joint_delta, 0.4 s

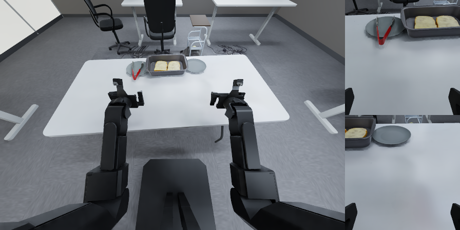R joints 1 6 -1 -112 -5 -2 43, 557 -236 178, 93 -2 -38, -1 -100 2, 99. L joints -1 -5 2 112 5 0 -42, 559 235 184, 94 1 -35, 1 -100 -1, 99. Torso joints 60. Base. Camera 215 27 562, 49 -1 -87, -1 -100 0

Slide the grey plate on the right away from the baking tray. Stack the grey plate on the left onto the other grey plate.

B520500499
